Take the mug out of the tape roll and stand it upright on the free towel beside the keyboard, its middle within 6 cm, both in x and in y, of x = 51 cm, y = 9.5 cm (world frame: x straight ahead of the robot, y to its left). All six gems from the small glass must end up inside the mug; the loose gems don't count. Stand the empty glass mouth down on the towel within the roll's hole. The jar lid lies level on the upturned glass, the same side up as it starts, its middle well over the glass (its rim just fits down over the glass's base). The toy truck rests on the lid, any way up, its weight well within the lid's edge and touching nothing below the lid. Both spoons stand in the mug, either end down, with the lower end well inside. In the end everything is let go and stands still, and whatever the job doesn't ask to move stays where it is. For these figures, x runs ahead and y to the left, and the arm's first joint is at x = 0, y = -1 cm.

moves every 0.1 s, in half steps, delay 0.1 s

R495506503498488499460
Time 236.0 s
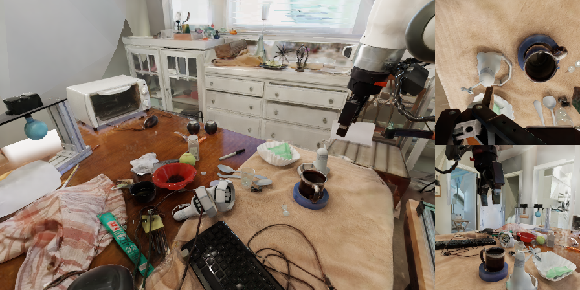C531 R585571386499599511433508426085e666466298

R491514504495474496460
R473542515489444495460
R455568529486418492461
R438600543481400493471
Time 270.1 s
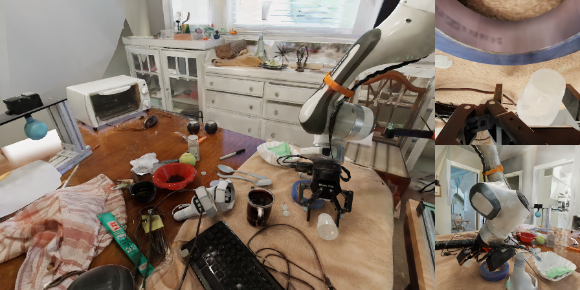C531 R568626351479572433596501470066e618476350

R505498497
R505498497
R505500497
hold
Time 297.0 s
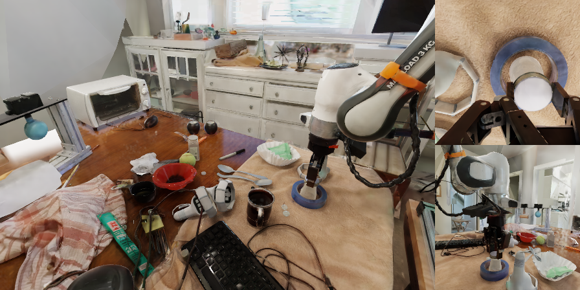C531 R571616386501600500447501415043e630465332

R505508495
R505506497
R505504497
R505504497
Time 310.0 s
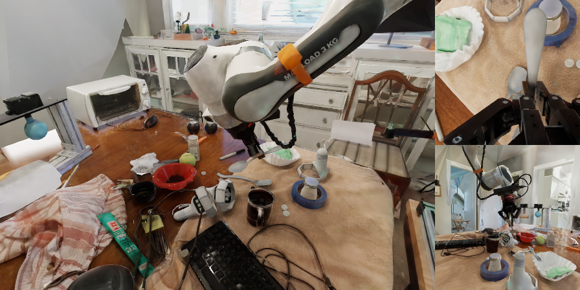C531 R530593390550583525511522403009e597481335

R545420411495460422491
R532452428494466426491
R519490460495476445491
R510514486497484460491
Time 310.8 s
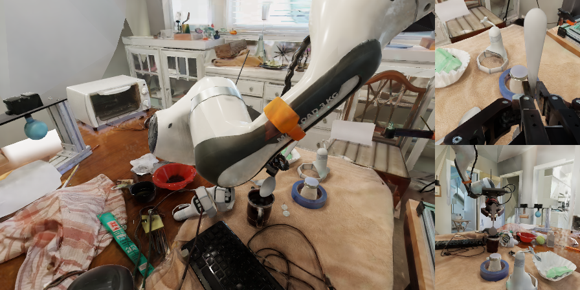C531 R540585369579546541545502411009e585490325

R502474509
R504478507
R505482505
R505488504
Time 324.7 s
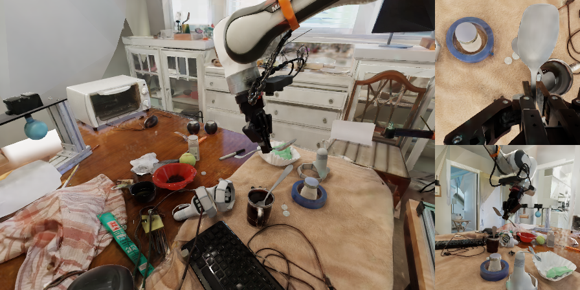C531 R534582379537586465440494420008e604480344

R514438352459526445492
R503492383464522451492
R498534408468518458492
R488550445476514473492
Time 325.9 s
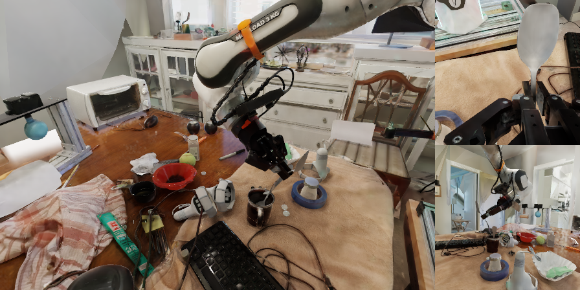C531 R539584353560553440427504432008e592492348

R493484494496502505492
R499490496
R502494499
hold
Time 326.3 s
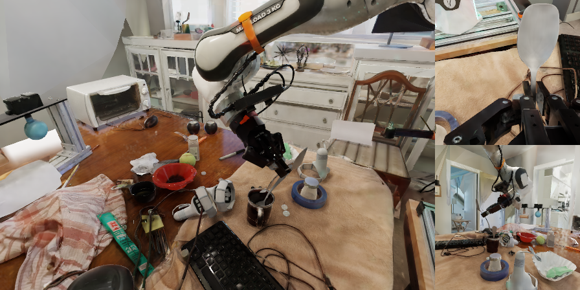C531 R537581352557554438426501432008e592492348

R504502499
R505504497
R505504497
R503504497
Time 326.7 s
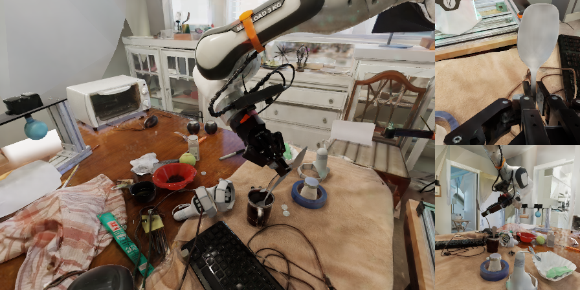C531 R538581353557554438426501433008e593492348

hold
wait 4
R497516503
R496530507503500503492
R491554510
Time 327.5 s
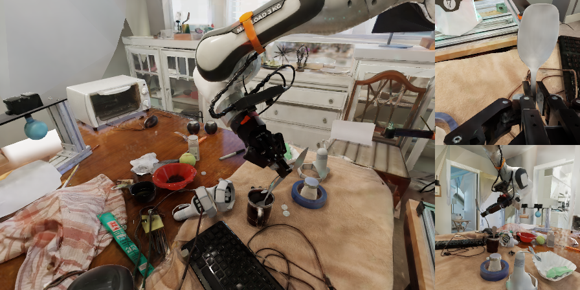C531 R538582352557553438426501433008e593492349

R490574514500500500492
R487588517
R485598523497498495492
R485590525497498495492
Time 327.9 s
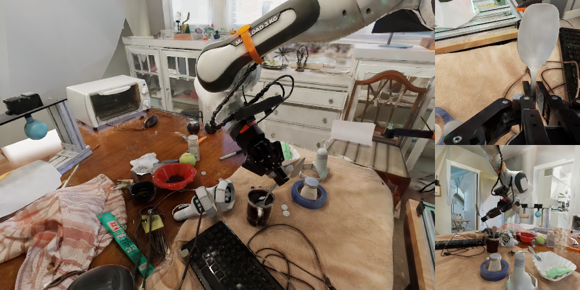C531 R537588352556554438425501433008e592493349

R482578526
R480562526499496498492
R482548526
R485534525
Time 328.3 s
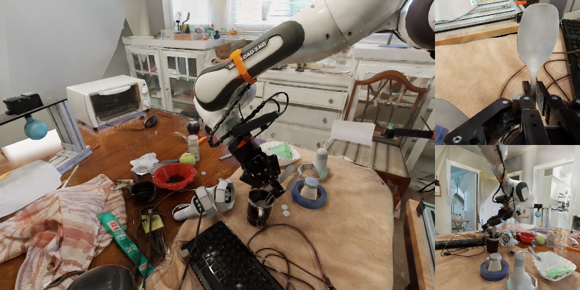C531 R536599353557551436425500434008e588500352

R490526522
R492522521
R495520519
R497518520
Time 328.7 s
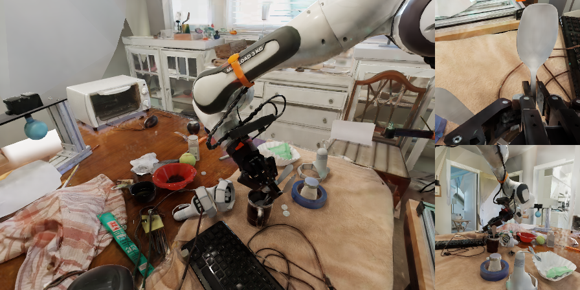C531 R535600353557551436425500434008e587502353

R497518518
R498516516
R501512513
R500506506
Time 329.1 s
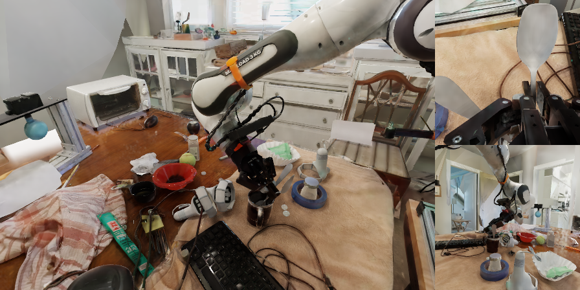C531 R535602355557552436426500433008e586504353

R501502504
R501504504502498501522
R501504502502500501522
R501504502502500501521
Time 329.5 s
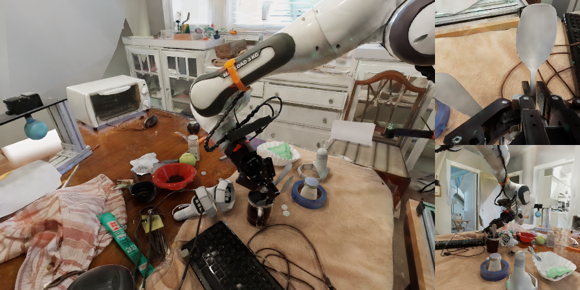C531 R535602356559551437426501432014e585506354

R497500497499502502511
R493496494
R493496494
R493496494
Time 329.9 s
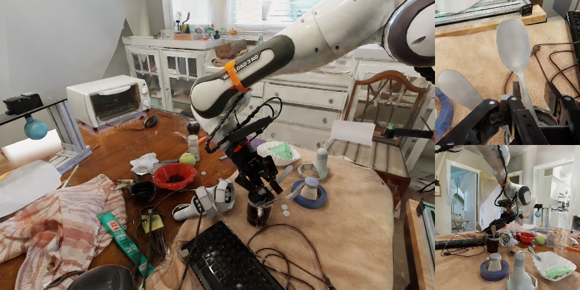C531 R536603357559551437427502432030e585506354

R496496493
R498496493
R498494493
R500494494
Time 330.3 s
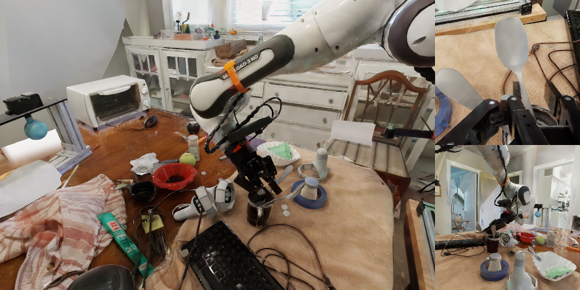C531 R535603356559551438427502432030e585506353

R501494496
R501496496
R502496499
R502496499
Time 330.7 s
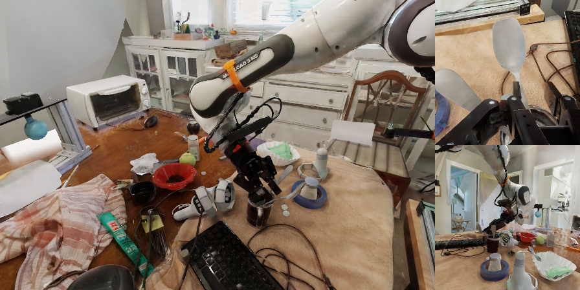C531 R534603356558551437426501432030e585506353

R502498499
R504498499
R505500497
R504500499
hold
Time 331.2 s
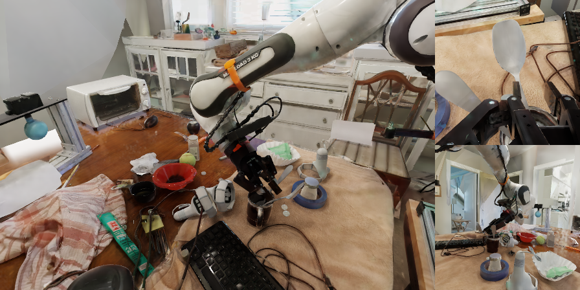C531 R535603356558551437426501433030e585506353

hold
hold
hold
hold
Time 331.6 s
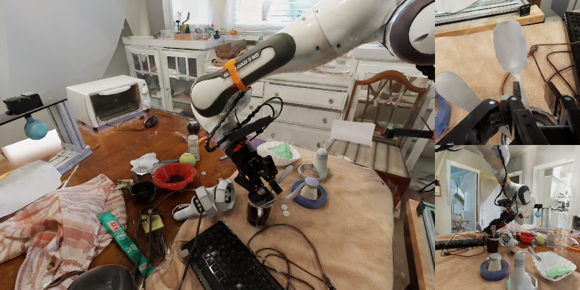C531 R535603356558551437426501433030e585505353

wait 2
R489490511
R477480525
R461470551501496513500
R452462576501492527500
R461480603502482552510
R476498624505474572510
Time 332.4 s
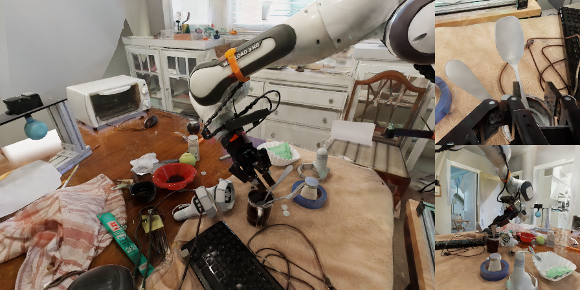C531 R530599362553558438427494432031e587504354

R496520634510466584508
R514530628515460589500
R531544612519454588500
R540554596523452587500
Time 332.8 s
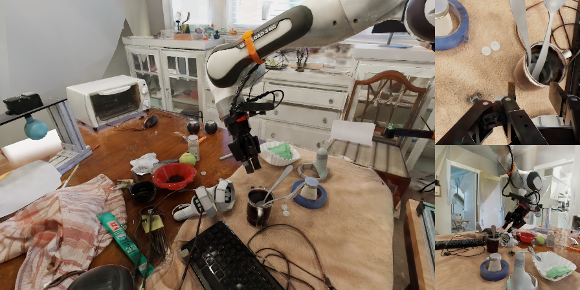C531 R524601381533577446441471424040e593498357

R543566568527452576500
R539572546527454568500
R530564512520466549500
R519554491514474533500
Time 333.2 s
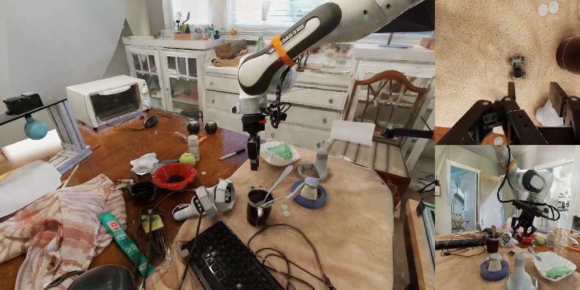C531 R528612397503593463476465409040e605487357

R508530486507484519500
R501510488504488509500
R497498495500492506500
R496492501501494504500
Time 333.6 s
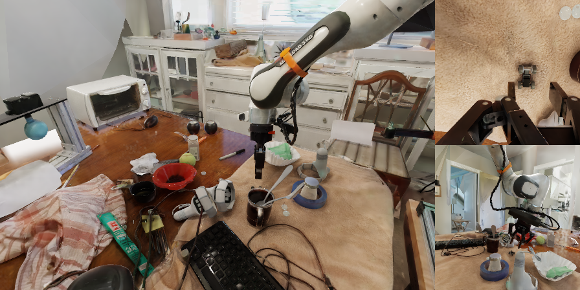C531 R530618395497594467485467407040e608484356

R495494503499494504500
R498496501499494502500
hold
hold
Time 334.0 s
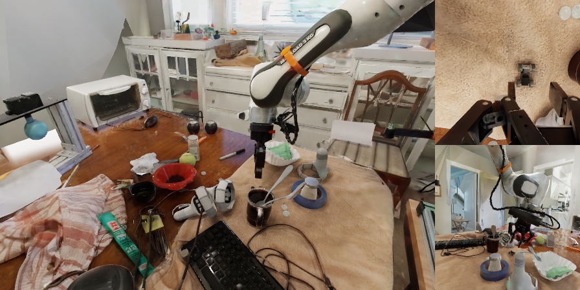C531 R530617395496594467488467406040e608484355

hold
hold
R497514495
R496528491
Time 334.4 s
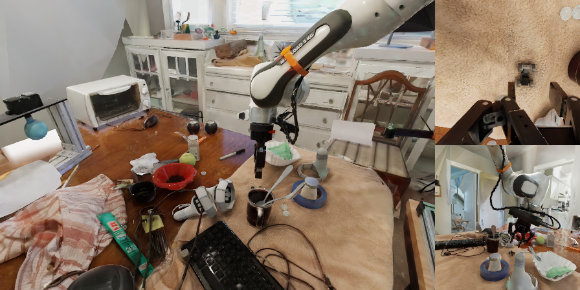C531 R530617395496594467489467406040e608484355

R496548484
R495566480
R493570481
R492568485
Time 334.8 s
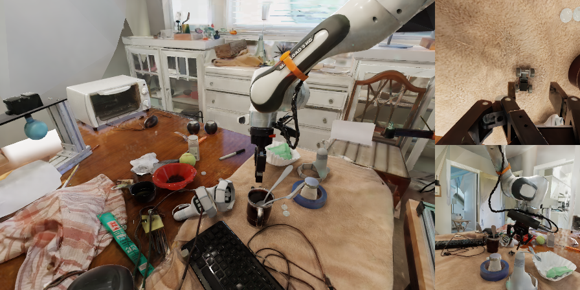C531 R530621393497594467489466406040e607485356

R490548491
R490532497
R490518499
R491512502
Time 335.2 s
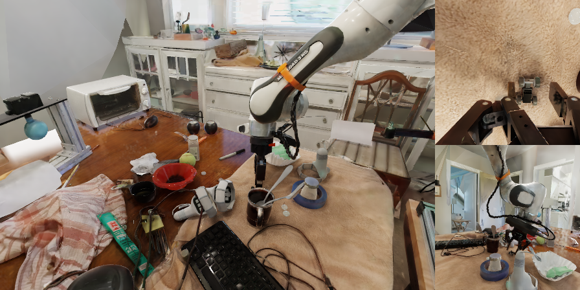C531 R531627391497594466489466407040e605487358

R491512502502500501460
R491512502502500501460
R495512503502500501463
R497510503500500500473
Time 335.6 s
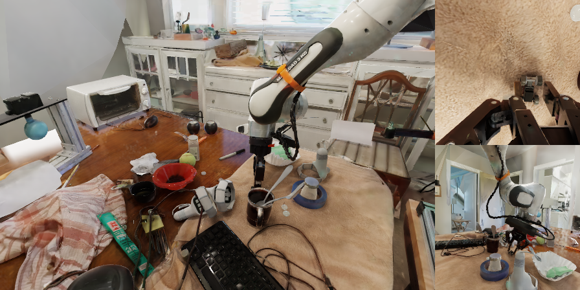C531 R529628391496594467489466406025e605488358

R499506504500500500477
R501504504500500500477
R499504504500500500477
R499504502
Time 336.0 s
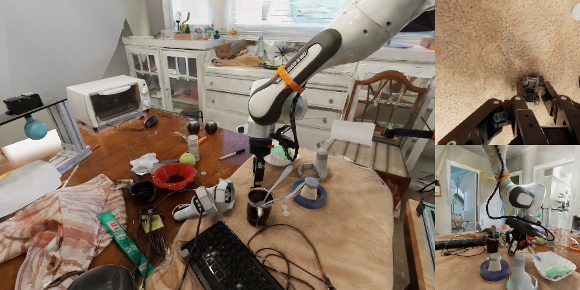C531 R529628391496594467489467406023e605488358

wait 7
R501486504
R501470511
R520442533504496501490
R538414550508490502490
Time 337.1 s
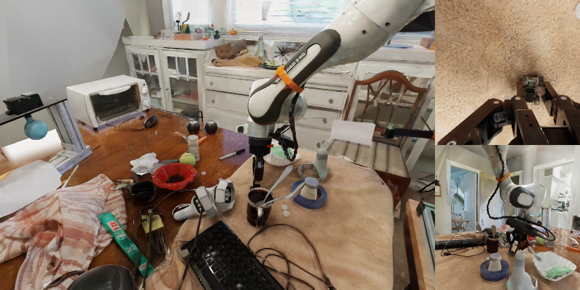C531 R529628393495594467489467406023e605488358

R575388552514478502490
R607368548522468504490
R638368518529456502490
R663378487533450501490
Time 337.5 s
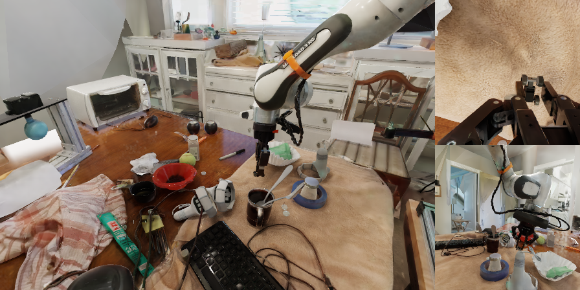C531 R535617403495597474500474403023e610482354

R673402444535448499490
R675424416537448500490
R659450397534456499490
R642468392530464498490
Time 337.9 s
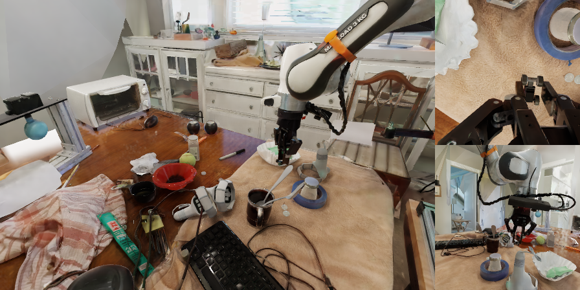C531 R554606399498599489525489404023e623470341

R609480408521474498490
R581484425517482498490
R553484452511490499490
R536484475508494500490
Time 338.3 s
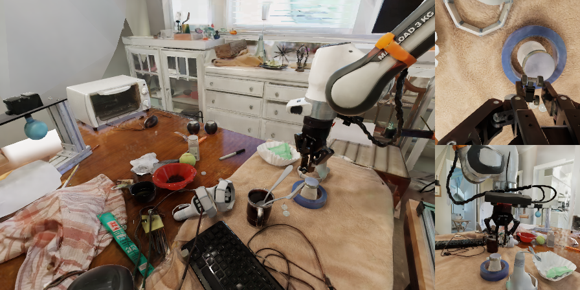C531 R566605388500600496537497407023e633464328

R526484489506496500490
R521484493506498500490
R520486495506498500490
R520486495506498500490
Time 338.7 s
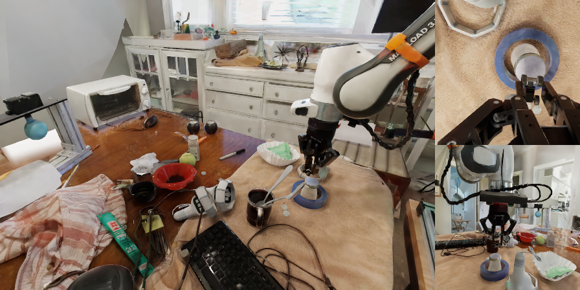C531 R568605385500600498538498408023e635463325

R518486495
R515488498
R510492501
R506496502
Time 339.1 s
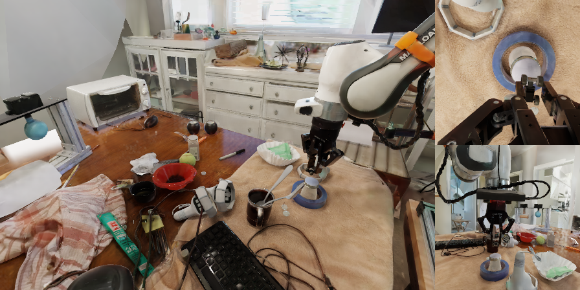C531 R570603384499600500539500408023e637463323

hold
R498504501
R496504501
R496504501
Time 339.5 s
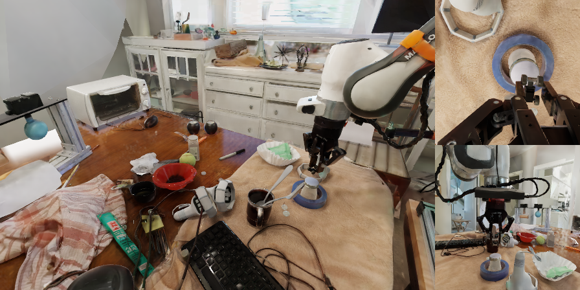C531 R571603384499600501540501408023e638463321

R495504503
R495504503
R495504503
R495504503
R495504503
R495502503
R495502503
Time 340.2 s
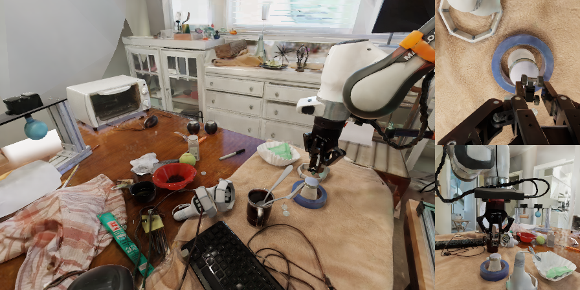C531 R571603384500600500539500408023e638463322

R497500503
hold
hold
hold
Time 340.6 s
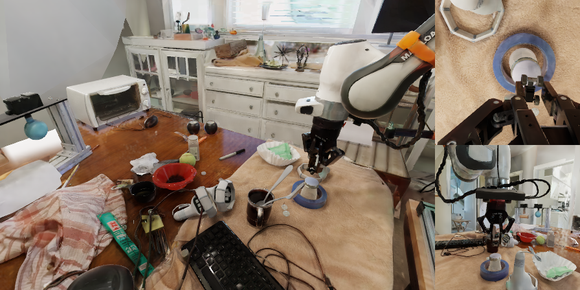C531 R571603385500600500539500408023e637463323

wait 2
R504514499
R507528498
R509542498
R509552498
R509548498
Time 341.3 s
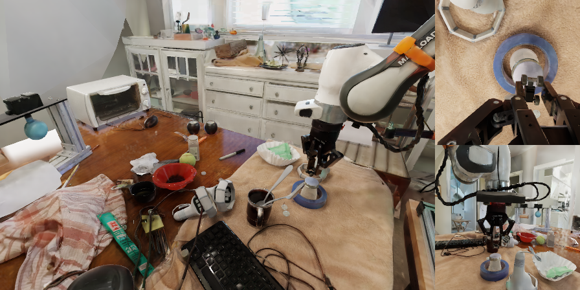C531 R571606385500600500539501408023e636463325

R509540498
R509526498
R508514500
R508504500
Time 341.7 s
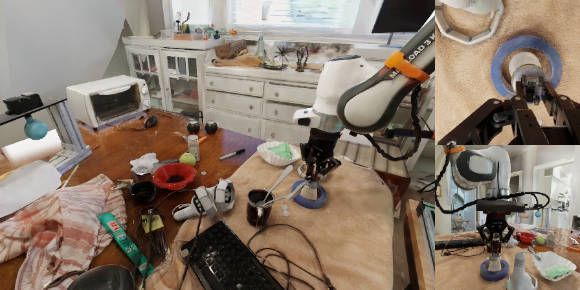C531 R571611385500600500539500408023e632464329

R508502500
R508502500
R508502500
R508502500
R507502498
R507502498
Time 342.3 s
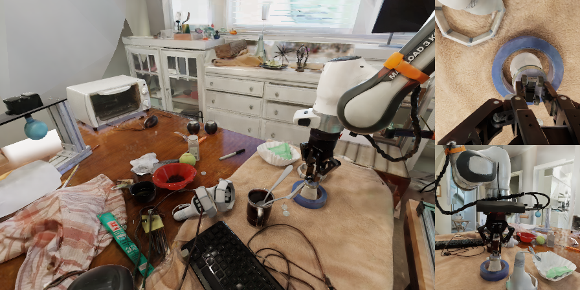C531 R571612385500600500539500408023e632464329

R505502495
R505500495501500498521
R505500495499500498521
R505500495498500499521
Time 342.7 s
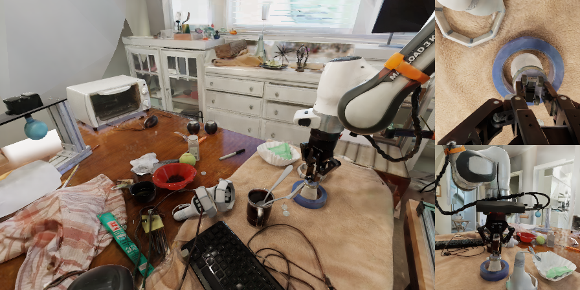C531 R571612385500600501539501408027e632464329

R501498498500500500513
R496494501
R494494500
R494494500
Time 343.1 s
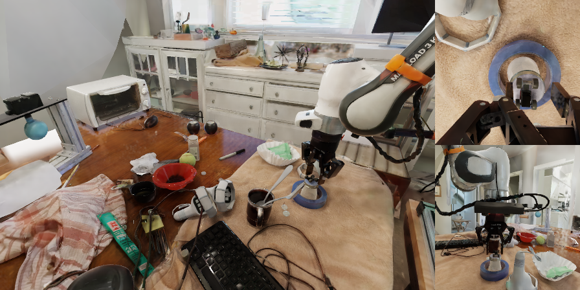C531 R572613385500600500539500408044e632464329

R494494500
R494494500
R494494500
R494496500
R496498499
hold
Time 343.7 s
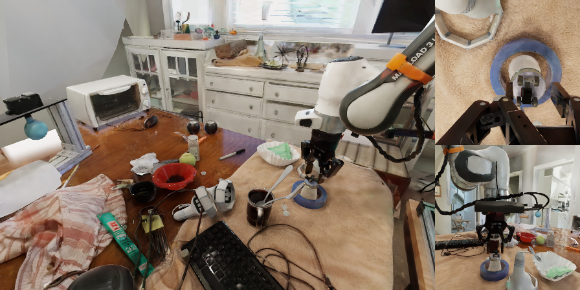C531 R572612385500600501539501408044e633464328

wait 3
R500484500
R500468500
R501436498
R503406497
R504388495
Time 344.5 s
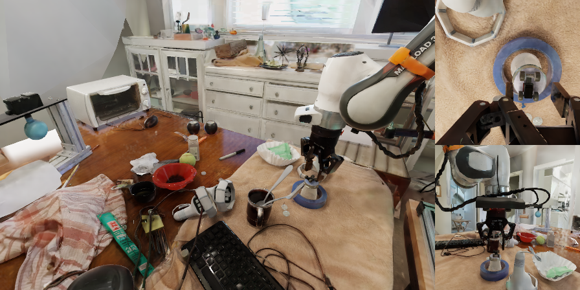C531 R571608385500600501539501408044e635464326

R504380493
R505402489498500501540
R505426489496500501540
R507460490496500501537
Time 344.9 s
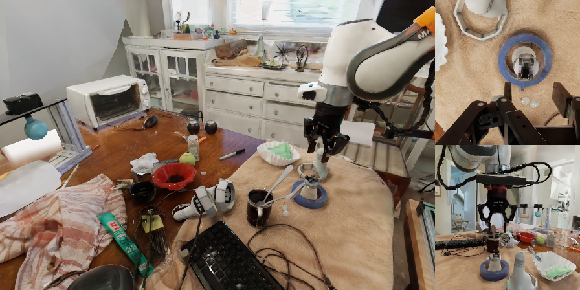C531 R571592386500600503539502408052e643462316

R507484491494500500527
R504498493494500500518
R504502493494500500509
R502502494494500500500
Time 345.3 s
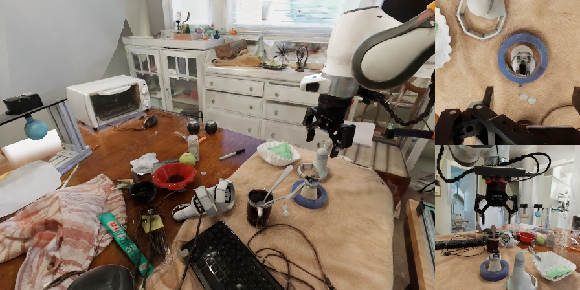C531 R571588385500600503539503408084e646462312

R502502494494498500500
R501502496
hold
hold
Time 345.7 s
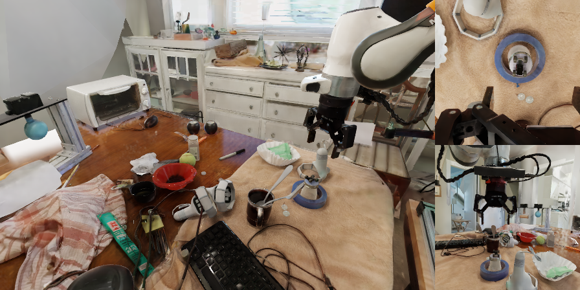C531 R572588385500600501539501408084e646462313

hold
hold
hold
hold
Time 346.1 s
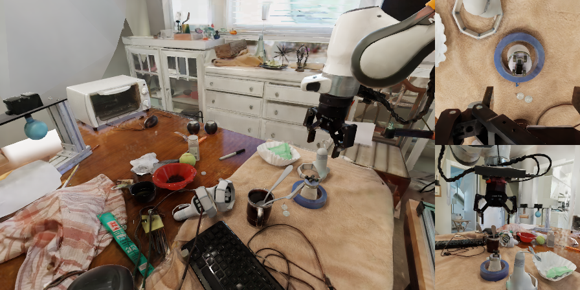C531 R572588385500600500539500408084e646462313

hold
hold
hold
hold
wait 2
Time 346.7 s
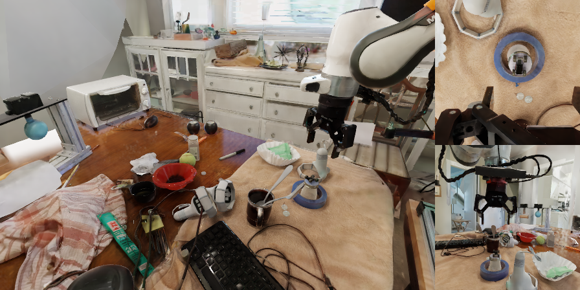C531 R572588385500600500539500408084e645462313

hold
hold
hold
hold
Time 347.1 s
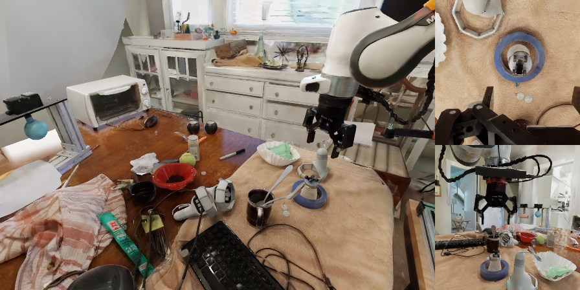C531 R572588385500600500539500408084e645462313

hold
hold
hold
hold
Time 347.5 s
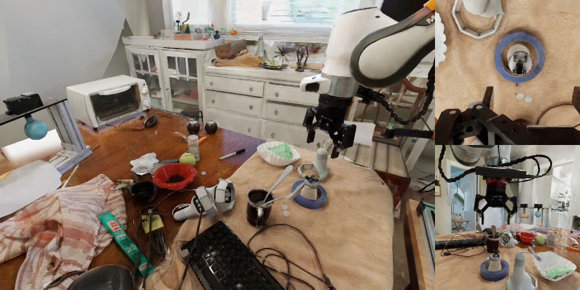C531 R572588385500600500539500408084e645462313

done
